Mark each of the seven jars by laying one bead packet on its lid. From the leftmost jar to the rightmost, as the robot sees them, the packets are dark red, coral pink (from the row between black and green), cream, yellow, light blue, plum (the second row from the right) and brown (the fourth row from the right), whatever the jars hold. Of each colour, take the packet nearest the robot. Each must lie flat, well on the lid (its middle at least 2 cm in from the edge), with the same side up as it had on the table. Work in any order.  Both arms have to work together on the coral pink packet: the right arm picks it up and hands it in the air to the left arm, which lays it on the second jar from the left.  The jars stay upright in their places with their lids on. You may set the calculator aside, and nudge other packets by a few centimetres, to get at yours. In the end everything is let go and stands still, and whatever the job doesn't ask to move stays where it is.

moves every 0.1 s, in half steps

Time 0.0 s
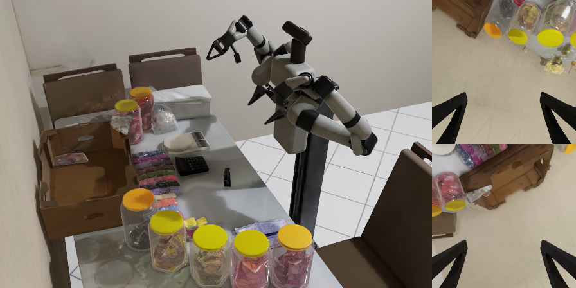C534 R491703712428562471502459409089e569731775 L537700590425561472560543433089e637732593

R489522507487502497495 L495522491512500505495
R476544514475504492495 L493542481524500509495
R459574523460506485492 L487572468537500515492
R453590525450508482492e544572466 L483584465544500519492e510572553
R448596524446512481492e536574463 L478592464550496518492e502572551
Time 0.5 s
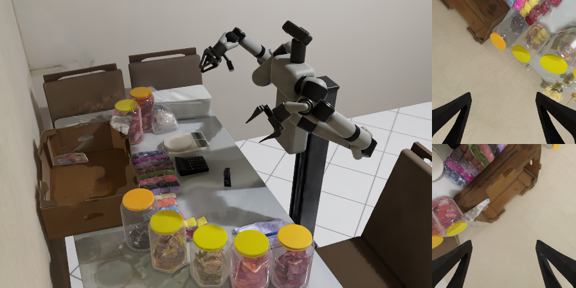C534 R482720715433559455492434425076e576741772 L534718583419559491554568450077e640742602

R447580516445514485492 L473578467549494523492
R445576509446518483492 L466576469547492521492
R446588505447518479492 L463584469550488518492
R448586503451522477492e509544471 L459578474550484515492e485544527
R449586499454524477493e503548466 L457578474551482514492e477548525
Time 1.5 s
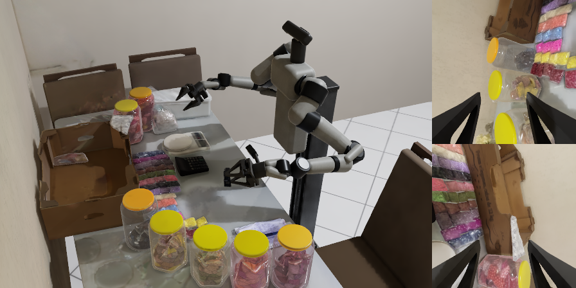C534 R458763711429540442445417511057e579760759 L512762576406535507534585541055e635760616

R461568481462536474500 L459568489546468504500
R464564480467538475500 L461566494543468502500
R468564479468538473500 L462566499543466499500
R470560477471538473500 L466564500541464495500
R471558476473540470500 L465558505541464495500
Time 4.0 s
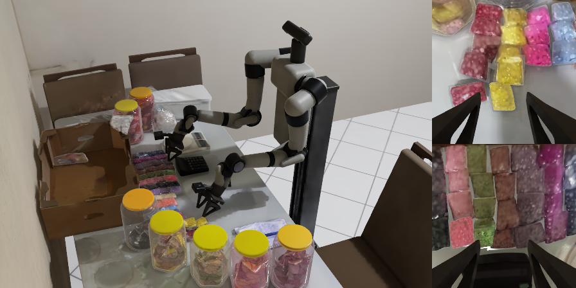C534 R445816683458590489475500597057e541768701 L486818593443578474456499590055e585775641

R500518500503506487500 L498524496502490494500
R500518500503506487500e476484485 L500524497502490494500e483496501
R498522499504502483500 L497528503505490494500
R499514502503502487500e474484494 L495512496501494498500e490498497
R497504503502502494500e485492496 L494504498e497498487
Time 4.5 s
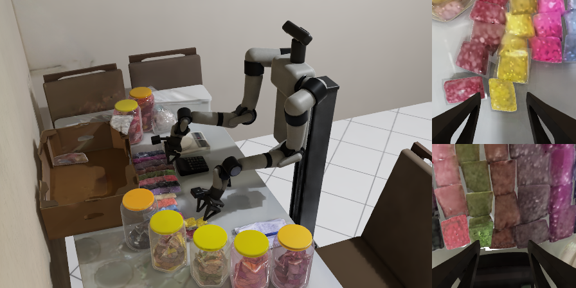C534 R445821684467594493478500598057e535764699 L486824593449581472451499587055e582774641

R500516500503502487500 L497512495501494498500
R500528503504502480500 L500516494500494497500
R499526502505500481500 L500508497
R497508497503500490500 L497496497
R495496496 L497496497
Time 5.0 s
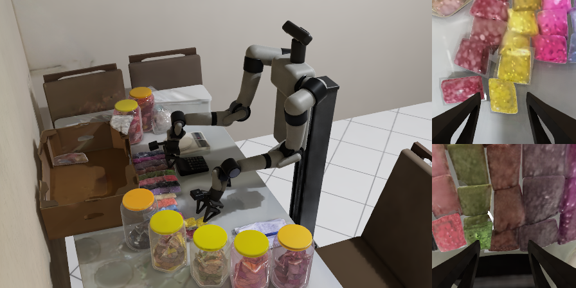C534 R445826683480598495478500598057e529759698 L486826593451582471449500586055e581774641

R496496502 L498498496
R499498504 L498498496
R500500506
R500500506
hold
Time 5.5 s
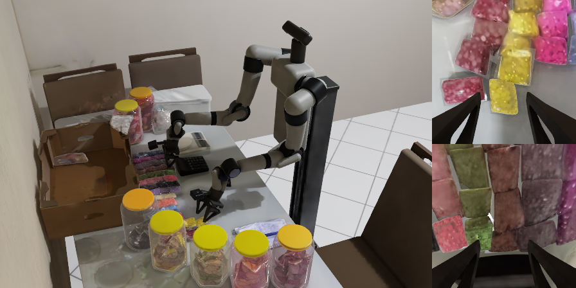C534 R445825683479598495478500598057e528759697 L486825593451582471449499586055e581774641

hold
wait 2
R505516504 L500502500500500500490
R509532505 L497506500500500500490
R507538504 L497508500500500500495
R506540500 L497508500
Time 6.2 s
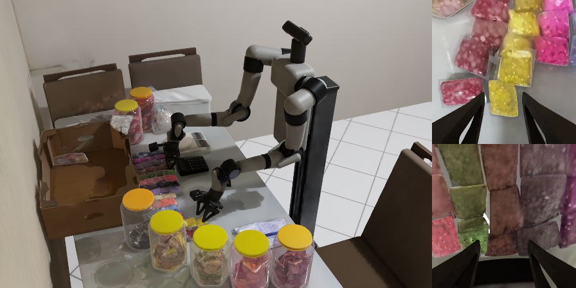C534 R445830684479598496479500598057e529759697 L486826592450582471449499586045e581774640

R504526498499500502516 L498506499
R501508496499498502516 L497506500
R502506494500498500523
R504506493500498500515
R500486494499498502510
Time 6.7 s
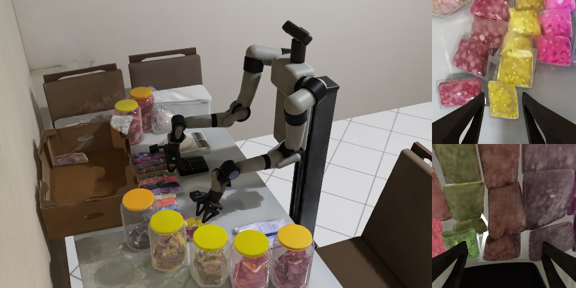C534 R446831684479598496479500598086e529759697 L485827592451582471449500586045e581774640

R500470494
R501476496499498502471
R503496500498498499470
R509508502500498497483
R507508498
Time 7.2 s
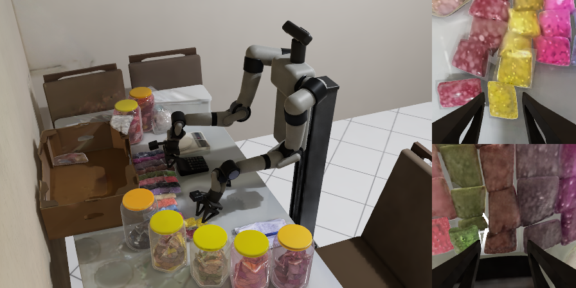C534 R445827685478598496480499598056e529759697 L485827592450582471448499586045e581774640

R505506494
R505504494
R505504494
R505506494
R504506495
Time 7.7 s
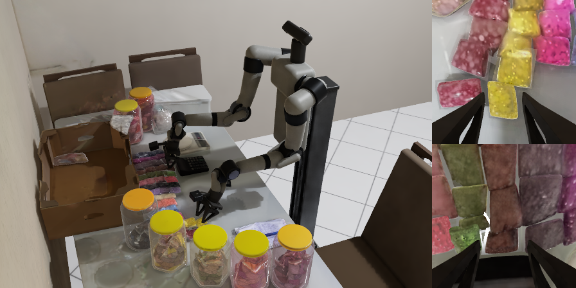C534 R445827684479598496479500598057e529760697 L485827592450582471448499586045e581774640

hold
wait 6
R502512501500500500495 L501510498
R503524500500500500495 L503518497
R502526501 L505524497
R499522502 L503524500
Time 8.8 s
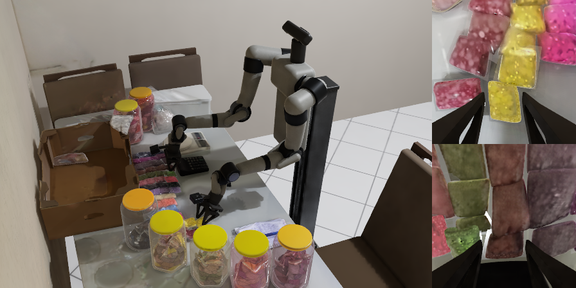C534 R446832684480598495477500597052e529760697 L485831592451582470448500585045e581774640

R496514505 L502518501
R496506502 L502510501
R495498503500504503495 L500502500500500500495
R495496503500502503495 L500502500500500500495
R495496503502502501492 L500502500500500500492
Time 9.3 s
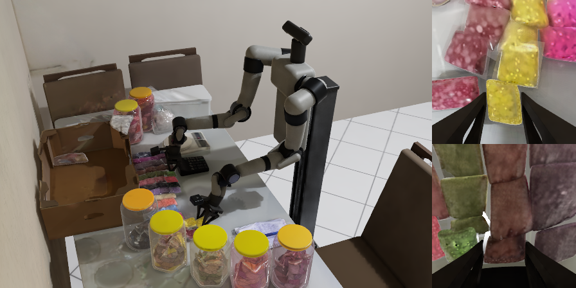C534 R447834684480598495478500597045e529760697 L486832592451582470448500585040e581774640

R495498503500502500492 L501500498500500500492
R493496505500502503492 L500500500500500500492
R496500505502502501493 L500500500501500498493
R496498502500502500494 L500500500501500498495
R497496500500500500495 L500500500500500500495
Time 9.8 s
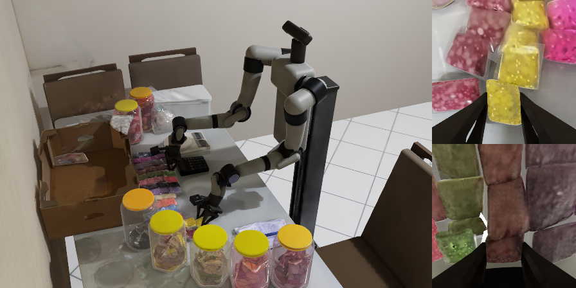C534 R446834684479598495479500598038e529759697 L485832592451582470448500585037e580774640

R500500500500500500495 L503502503501500498506
R501500498500500500506 L503502503
hold
hold
hold
R500468500 L500474500
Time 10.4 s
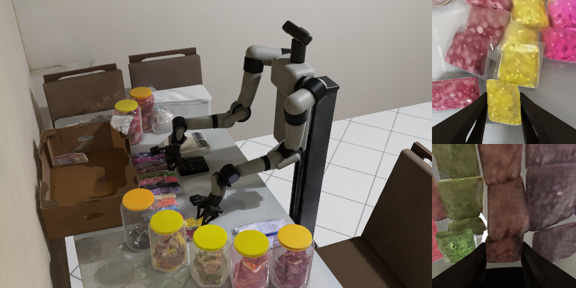C534 R447833684480598495479500598038e530760697 L486832592452582470448500585037e580774640

R499438502 L498446499
R489412517497504516500 L492410491496502507500
R482402537495510527500 L488394490494502510500
R484404562496518536500 L488382480493502512500
R483408570495520543500 L489378475491504511500e487496497
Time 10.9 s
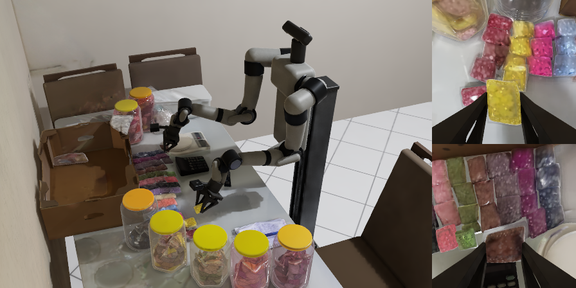C534 R441807692457590495488499599038e536765700 L485809589447579469449500586037e580773639

R475406583495522543500 L475372461488504514500e473492485
R467406595498522540500 L465374458493504518500
R459414599498520530500 L458384441492504516500
R456422602498518524500 L455392426490504515500
R449430611498514514500 L447410414492504509500
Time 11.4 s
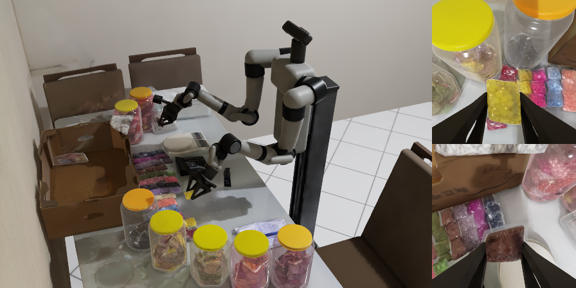C534 R432787718434575505508500600038e538767704 L475781574437569465451499587037e570768629

R443430609499512510500 L442428407497504503500
R439432613500512506500 L439452402501504496500
R445440613499512504500 L436468399503504490500
R444442617500512506500 L442482407504502485500
R441444620500512506500 L450482414503502487500
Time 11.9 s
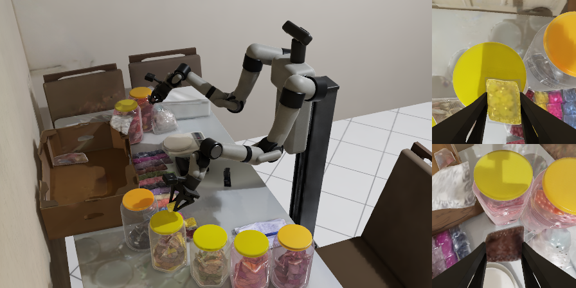C534 R419774749433573514520500598038e523756715 L462776552443577471453499588037e554751610

R438456620500510506500 L459496437502502491500
R440464622501510508500 L473512448501500496500
R447478610501508508500 L486526473
R452486598500506506500 L499532486
R463502576500506506500 L501516493
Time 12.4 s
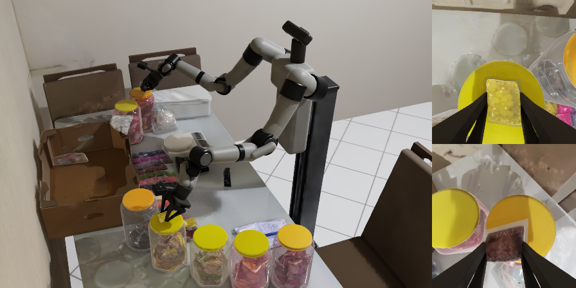C534 R406773776432571519527500596038e511739726 L456780544445579472454499589037e548739605

R473508563500506506500 L502508494
R486522532 L502500494
R496526515 L501498493
R498512506 L501500493
R500504506 L501498493
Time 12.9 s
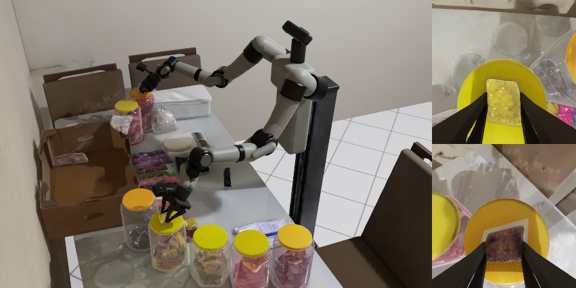C534 R403778781432570520529501596038e509733729 L456780544445579472454499589037e548740605

R498494506 L501500496
R498492506
R498492506
R498492506
R499494504
R500494503
R500500500
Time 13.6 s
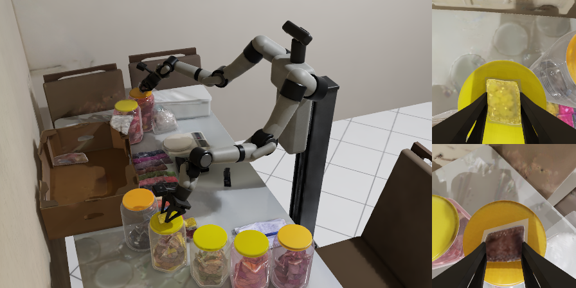C534 R403777782431570520529501596038e509733730 L456780544445579472454500589037e548740605

hold
hold
hold
R500500500500500500518 L501500498500500500518
R500500500500500500518 L501498498500500500518
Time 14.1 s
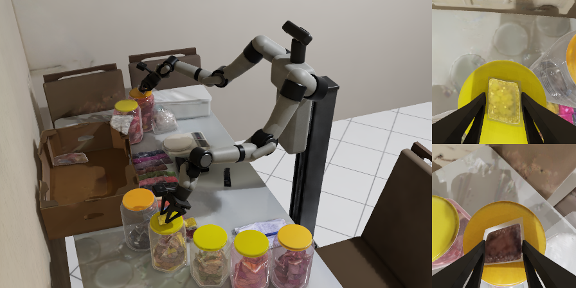C534 R403777782431569521529501596049e509733730 L456780544445579472454500589048e548740605

R500498500500500500512 L501496498500500500512
R500496500 L501494498
R519476487 L516474516
R536458476500498500500 L528454532
R545474431500488497500 L513464578496504505500
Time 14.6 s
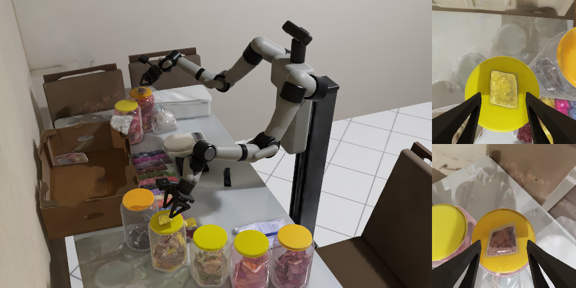C534 R407766781428566522529500596055e512739728 L459773547444577470454501589054e551745607

R550512391496482492500 L491488620496506507500
R550544359496476486500 L479520649500508506500
R548546358497474487500 L478528648502508507500
R545558371499472483500 L481542638500506506500
R545576381500470479500 L480556632500506506500
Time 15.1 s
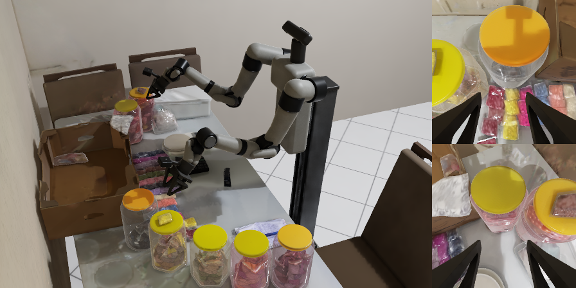C534 R417773748432573506508499600055e523755723 L454778581437573472460501592054e554758625

R543596393502468473500 L480572627502506504500
R542606403502470470500 L482578615500506503500
R539604410502470470500 L480582614502508501500
R540608408503468469500 L483588616502508501500
R540606411503470469500 L484584612502506501500e510506576
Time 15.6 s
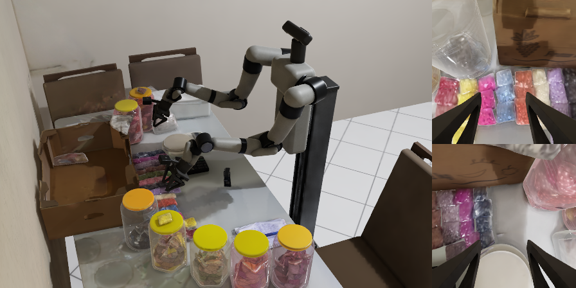C534 R426798723451587493480497598055e527759724 L449799610434571475465501594054e559764641

R537602416502472470500 L484580609502506501500e502500575
R527590431502476476500 L483574598506506502500
R516574443501480483500 L484570578503506503500
R508564457502484486500 L491568545
R508566462503486487500 L494568532502502501500
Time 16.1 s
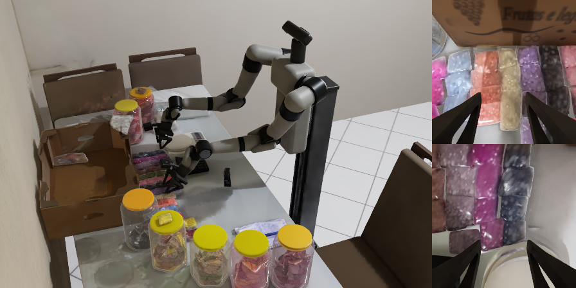C534 R432821711471595490464499593055e524757722 L446819629432570479470499595054e559763651

R506554471503490490500 L495554519
R502542478501492493500 L494540513e485490508
R499518486 L488506505e487490510
R498502490 L486490507
R499498492 L489488507
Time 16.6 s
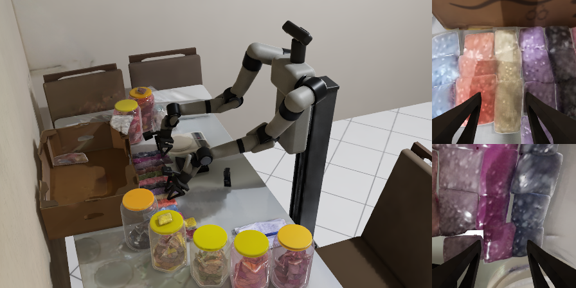C534 R433828709476596489461501592055e521754719 L447828630432570478469500595054e557762652

R499498492 L491490505
R501500493 L492490506
R501500493 L492490506
R501500493 L493492505
R501500496 L496496502
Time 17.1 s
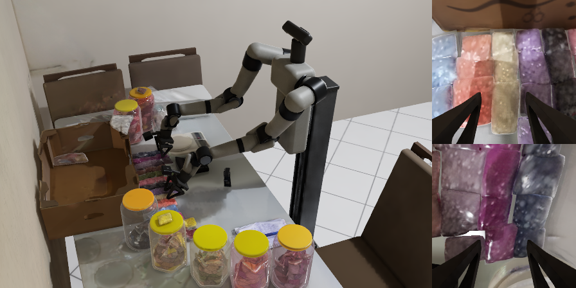C534 R433828708476597489460500592055e521754719 L447827631432570479470499595054e556762652

L497496500
hold
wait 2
R501506496501506498500 L502508504502510488500
R504514493501510498500 L504514508505518478500
R502522491500508500500 L501520498502512486500
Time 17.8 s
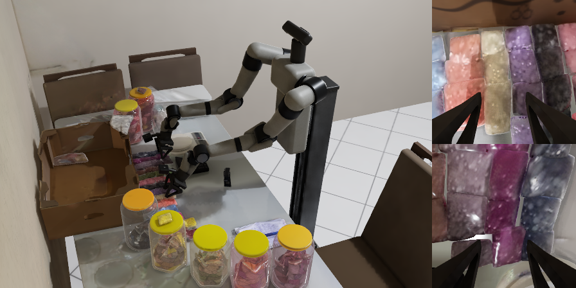C534 R434830705476597490462500592055e521754716 L445826633435575486477498597054e554760650

R499526504 L505532491498502493500
R499518507500502500513 L511532493498500496513
R499508507500502500513 L509516495500500497513
R502504507500502500521 L508508494498500499521
R502504507500502500515 L507508495498500499516
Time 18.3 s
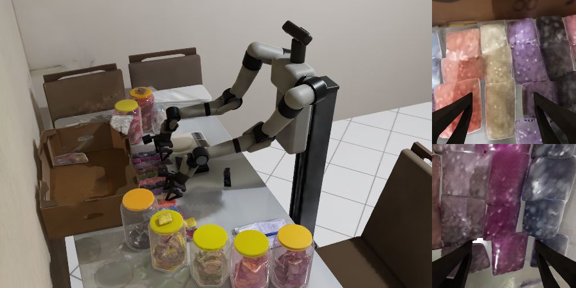C534 R432832705475596490462500593077e520754715 L445830632436576487478499598075e552759649

R502488507500502500511 L506490492498500499511
R504474508 L506474492
R506478505500502497473 L505482497500500497469
R510496506500500497471 L509502502500498497468
R513506500498500496484 L513514503501500496480
